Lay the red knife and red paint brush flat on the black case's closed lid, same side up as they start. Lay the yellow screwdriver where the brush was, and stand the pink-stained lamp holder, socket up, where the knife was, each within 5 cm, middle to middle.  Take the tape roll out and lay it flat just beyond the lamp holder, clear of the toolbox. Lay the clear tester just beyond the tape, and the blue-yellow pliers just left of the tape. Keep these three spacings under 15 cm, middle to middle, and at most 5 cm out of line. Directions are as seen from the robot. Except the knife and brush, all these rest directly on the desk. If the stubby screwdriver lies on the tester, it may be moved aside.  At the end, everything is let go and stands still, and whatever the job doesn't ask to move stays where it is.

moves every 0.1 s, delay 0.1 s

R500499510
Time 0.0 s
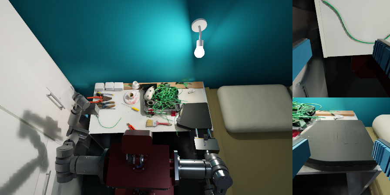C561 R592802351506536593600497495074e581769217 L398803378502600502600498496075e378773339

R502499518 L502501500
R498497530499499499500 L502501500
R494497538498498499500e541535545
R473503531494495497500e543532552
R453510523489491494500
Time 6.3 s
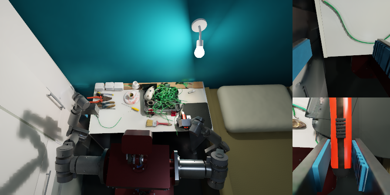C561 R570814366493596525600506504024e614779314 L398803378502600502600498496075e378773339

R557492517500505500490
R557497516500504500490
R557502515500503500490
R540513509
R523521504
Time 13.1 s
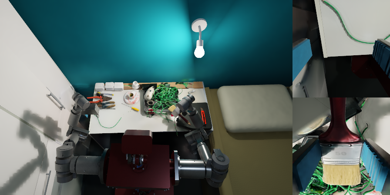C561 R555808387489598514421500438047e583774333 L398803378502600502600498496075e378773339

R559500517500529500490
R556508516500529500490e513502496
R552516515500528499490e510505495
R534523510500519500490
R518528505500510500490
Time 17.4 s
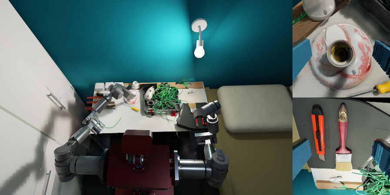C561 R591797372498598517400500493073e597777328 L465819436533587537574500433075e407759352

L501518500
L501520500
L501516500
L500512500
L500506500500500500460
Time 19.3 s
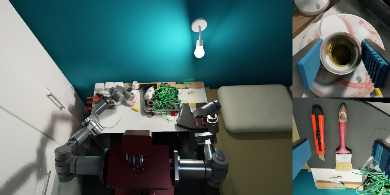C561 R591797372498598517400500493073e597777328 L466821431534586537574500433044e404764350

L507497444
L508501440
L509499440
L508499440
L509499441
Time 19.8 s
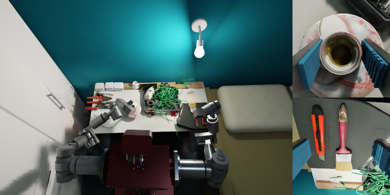C561 R591797372498598517400500493073e597777328 L470819401534586537574500433044e398780337

L509504442
L509507443e515529460
L506516461e516527459
L503524478
L501520490
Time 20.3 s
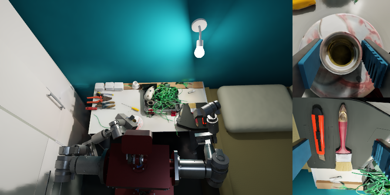C561 R591797372498598517400500493073e597777328 L473823375534587537574500433044e400792321

L500514496e508509480
L500507499e511507484
L501502499
hold
hold
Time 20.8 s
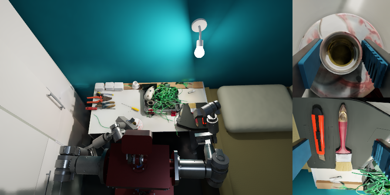C561 R591797372498598517400500493073e597777328 L472829373533587537574500433044e402795314

hold
L500500500500500500515
L500500500500500500515
L500500500500500500510
hold
hold
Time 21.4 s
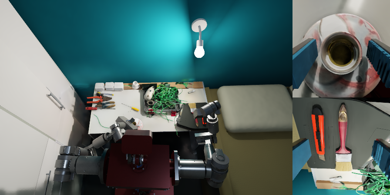C561 R591797372498598517400500493073e597777328 L472829373533587537574500433060e402795315

hold
L500491500
L500481501
L500475508502508500500
L499471514505516500500e499491518
L498483521506522500494e487491516
L498497526507526499494
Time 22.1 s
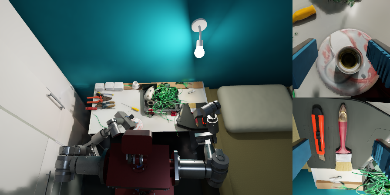C561 R591797372498598517400500493073e597777328 L473818377540585535561504421058e401792321

L496501528508527499494
L497501527507527499500
L497502527507527500495
L496501528508527499500
L496503527507528499500
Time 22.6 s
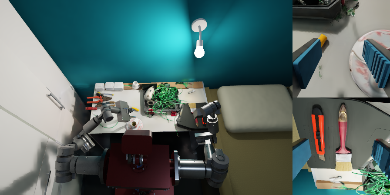C561 R591797372498598517400500493073e597777328 L472819391556580521512517402049e388782334

L497505526507527499500
L498507523507525499500
L499509519506523500500
L500507515504517499500
L501504510503511499500
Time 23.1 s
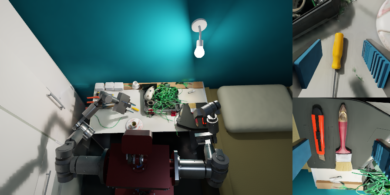C561 R591797372498598517400500493073e597777328 L470824403562579502466529411049e390768347

L500502505502505500500
hold
hold
hold
hold
L501505501499500500489
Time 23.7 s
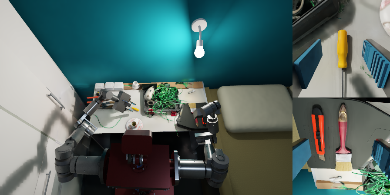C561 R591797372498598517400500493073e597777328 L470825405562578499459531414049e393765349

L501511502499500500489
L501514503500500500491
L502515504500500500493
L502512504
L501509503
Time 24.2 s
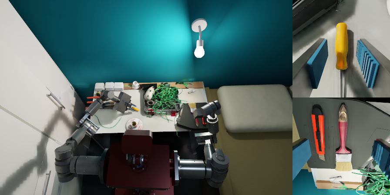C561 R591797372498598517400500493073e597777328 L471831406562578498460530414034e396764350

L501505502500500499467
L501503501500500499467
L500501501500500500486
L500500500500501500486
L500500500500500500486
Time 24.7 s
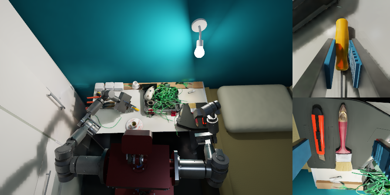C561 R591797372498598517400500493073e597777328 L472832407563578498460531414015e398763350

hold
hold
hold
hold
L501489499
L501479499
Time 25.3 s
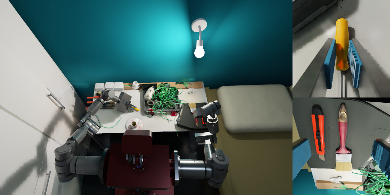C561 R591797372498598517400500493073e597777328 L472832407563578498460531413015e398764350

L510481481
L521484463
L529494450
L533499448500499501490
L542500456
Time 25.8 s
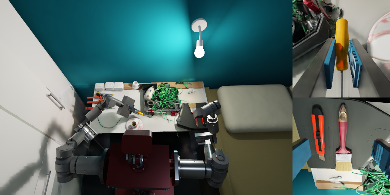C561 R591797372498598517400500493073e597777328 L481823391563578499461530413015e394772344

L552499463501500500490
L558498477
L563497486500499500490
L564499488e554496496
L563501486501499499490e552494492
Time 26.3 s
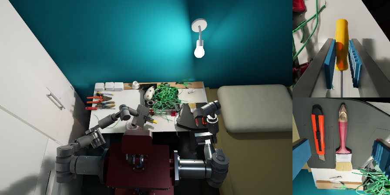C561 R591797372498598517400500493073e597777328 L510823375562578500463530412015e410777339

L546511484
L529520485
L512520492
L503515498
L500508500
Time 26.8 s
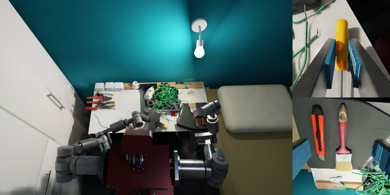C561 R591797372498598517400500493073e597777328 L527831369563578501464531412015e425777334

hold
hold
hold
L500500500500500500516
L500500500500500500516
L500500500500500500507
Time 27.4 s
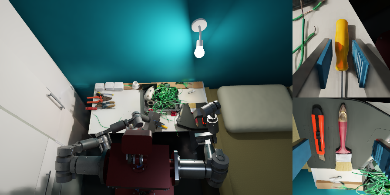C561 R591797372498598517400500493073e597777328 L527832369563578501464530412027e424778334

hold
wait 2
L499491497
L498482495
L490472508497494500500
L482466521494488499500
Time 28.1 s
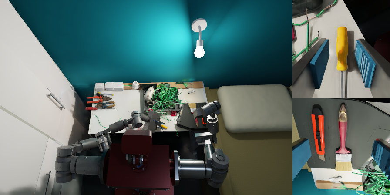C561 R591797372498598517400500493073e597777328 L526827368563578502465530411031e423777335

L477467534493484499500
L472469544492481499500
L471475547491481498494
L469481550491481498494e483478522
L468491551491480499500e481477522
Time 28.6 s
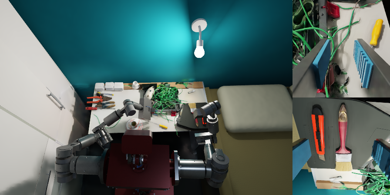C561 R591797372498598517400500493073e597777328 L513811390562577510496516401027e420772341

L467498553491480499500
L475517541491481498500
L484532529493483498500
L497529515496491499500e502495503
L507520508499497500500e505489506
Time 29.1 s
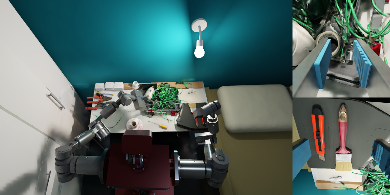C561 R591797372498598517400500493073e597777328 L501819411559579518529501404026e416765347

L505510503
L502501501
hold
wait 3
L504505501499500500495
L509511502499500500495
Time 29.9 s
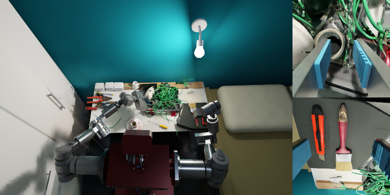C561 R591797372498598517400500493073e597777328 L503823413558579519531500405025e417763348

L509509502
L507507502
L506507502e504490504
L505506502e503489505
L503503502500500500478
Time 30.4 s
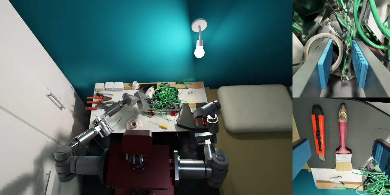C561 R591797372498598517400500493073e597777328 L507828413559579518531499405022e422758349

L501500501500500500478
L500500500500500500492
L500500500500500500492
L500500500500500500492
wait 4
L500490498
L499480496
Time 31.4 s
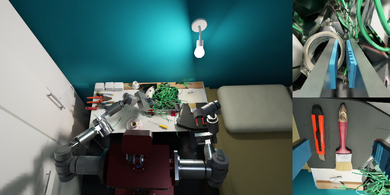C561 R591797372498598517400500493073e597777328 L508827413559579518531499405009e421757350

L486472490
L473466484
L457478477
L448489474
L450513474
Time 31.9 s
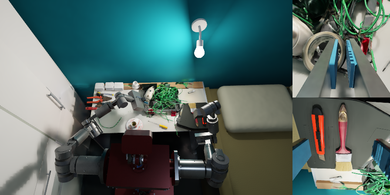C561 R591797372498598517400500493073e597777328 L494813406559578519531499405009e404765349

L456533476
L471539484e479528474
L486537492e495523479
L495527496
L498517499
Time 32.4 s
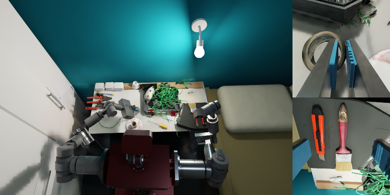C561 R591797372498598517400500493073e597777328 L478828397559579518531499405009e388777340

L500508500
L500502500
hold
hold
L500500500500500500514
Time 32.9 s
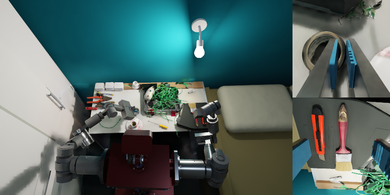C561 R591797372498598517400500493073e597777328 L478831398559579518531499405009e388778338

L500500500500500500512
hold
hold
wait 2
L495493498
L490486496
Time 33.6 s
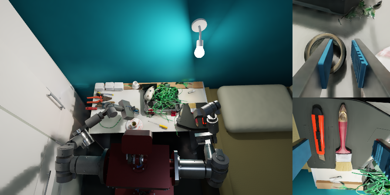C561 R591797372498598517400500493073e597777328 L477831397559579518531499405022e387777339

L476486506502502504500
L464486515504504509500
L457491525505506513500
L452496533506507516500
L452497534507507517506
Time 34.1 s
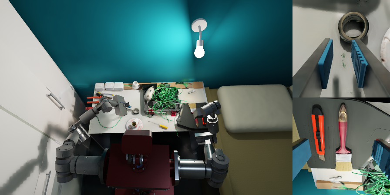C561 R591797372498598517400500493073e597777328 L461825406548585520523510403022e381770344

L452497535507507517506
L452497535506507516505
L452497535507507516500e505484510
L451498534507507517500e507487509
L452498534507507517500
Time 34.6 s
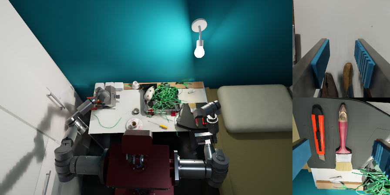C561 R591797372498598517400500493073e597777328 L435824425523593528503528404030e382758351

L457501531506506515500
L463505526505505512500
L478511518503503507500
L493515511
L499510504e511504501
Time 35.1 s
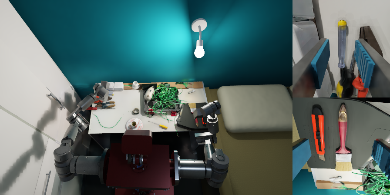C561 R591797372498598517400500493073e597777328 L417828439505593535487536407030e385753354

L501502501e506504500
hold
hold
hold
hold
L499507502500500501492
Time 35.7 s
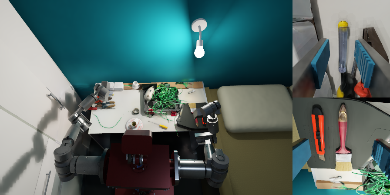C561 R591797372498598517400500493073e597777328 L417829440506593535488536407030e388754354

L497514504500500501492
L498512504
L501508504
L501505503500500500477
L500502501500500500477
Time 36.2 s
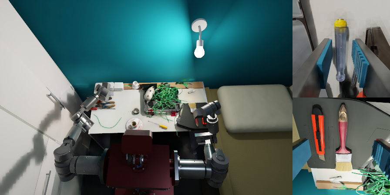C561 R591797372498598517400500493073e597777328 L417835442505593535487535407018e391754355

L501500501500500500490
L500500500500500500490
L500500500500500500490
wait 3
L504499504
L508498507
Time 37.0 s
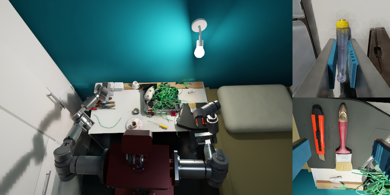C561 R591797372498598517400500493073e597777328 L417835443504593535487536407011e393753355

L512488504
L514480501
L525480494500505500490
L537482488500510500490
L546490483500513500490
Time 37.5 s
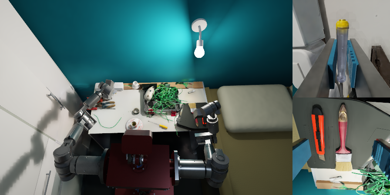C561 R591797372498598517400500493073e597777328 L427827442506593535482536408011e396751357

L552497481500515500490
L555498481500516499490
L555498481500516500490e524510496
L556498480500516500490e529509496
L557498480500515499490
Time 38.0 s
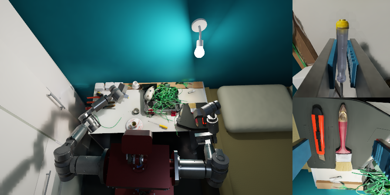C561 R591797372498598517400500493073e597777328 L455825430516594532457535417011e404754355

L555502481500515500490
L553507481500515500490
L536514488500510500490
L520521493500506500490
L509518497
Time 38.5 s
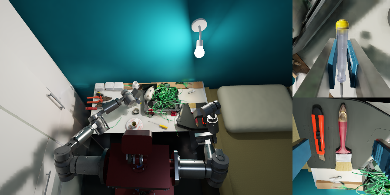C561 R591797372498598517400500493073e597777328 L479829421524593527439536430011e418754353

L503514499
L501506500
hold
hold
hold
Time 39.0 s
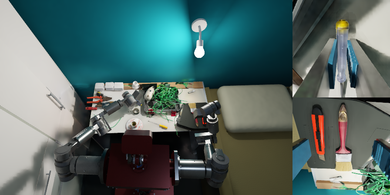C561 R591797372498598517400500493073e597777328 L480834421524594526438535430011e420755352

L500500500500500500514
L500500500500500500511
hold
hold
hold
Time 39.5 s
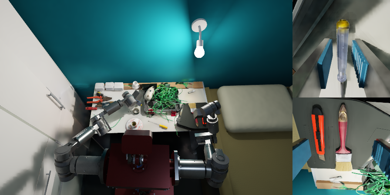C561 R591797372498598517400500493073e597777328 L480834421523594526438535430023e420755352

hold
L498493498
L496485495
L482482495496494498506
L468482494493489496506
L455488497489484493514
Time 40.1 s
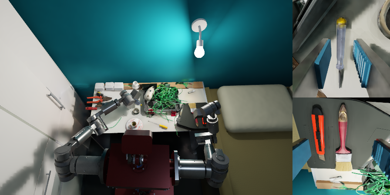C561 R591797372498598517400500493073e597777328 L475828419524594524442534426027e413756353

L447496499486480492512
L444497499486478492516
L445496499486478491513
L445497499485479491515
L446496499485478491511
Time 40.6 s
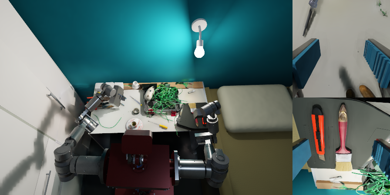C561 R591797372498598517400500493073e597777328 L447825419532594510478518404057e395757354

L451498499487480492507
L456500499489482492500
L467500499492487494500
L478500499494491497500
L489500500497495498500
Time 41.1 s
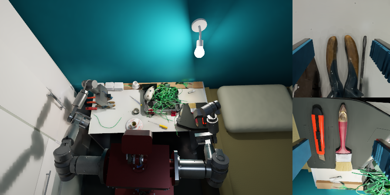C561 R591797372498598517400500493073e597777328 L424825419541591502511497401068e385752354

L498499500
L500500500
Le505499501
hold
hold
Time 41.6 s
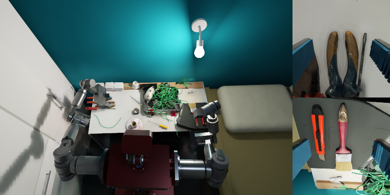C561 R591797372498598517400500493073e597777328 L422824419543590502514495401068e385751354

hold
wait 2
L500506499
L500512499
L500516498500500500494
L500518498500501500494
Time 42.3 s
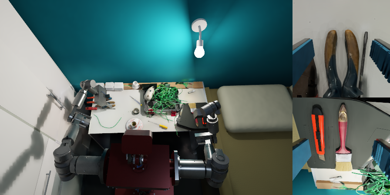C561 R591797372498598517400500493073e597777328 L423828419543590501514495401067e386752354

L500515499e508497503
L500510500
L501504500500500500460
L501500500500499500460
L500500500500499500460
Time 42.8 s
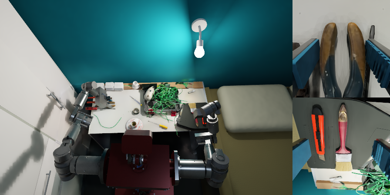C561 R591797372498598517400500493073e597777328 L423834418543590501513495401053e388751355

L499501500500500500460
L500500500500500500460
hold
hold
hold
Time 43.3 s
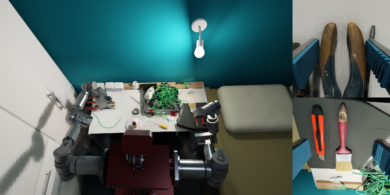C561 R591797372498598517400500493073e597777328 L422834418542591501513495401053e387753354

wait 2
L500491500
L500481500
L506480500500490500490
L513484500500480500490
L517493498500476500490
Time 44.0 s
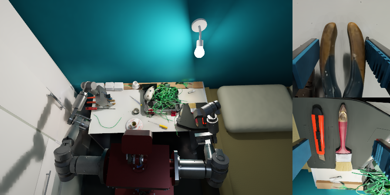C561 R591797372498598517400500493073e597777328 L425826419542590506525495403053e384758351

L519498499500472500490
L521499499500471500490
L522499499500472501490
L521500498500472501490
L522498499500471500490
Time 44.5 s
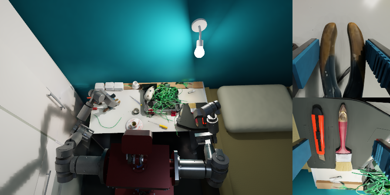C561 R591797372498598517400500493073e597777328 L435824418533591527572494431053e387773342

L520500499500471500490
L520502500500471501490
L520505500500472500490
L520507499501472500490
L514513499500480500490
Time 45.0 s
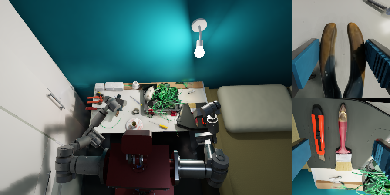C561 R591797372498598517400500493073e597777328 L446825418514591540598494480053e404780337

L510519499500488500490e507500499
L504517500500494500490e495500501
L501514500
L500507500
hold
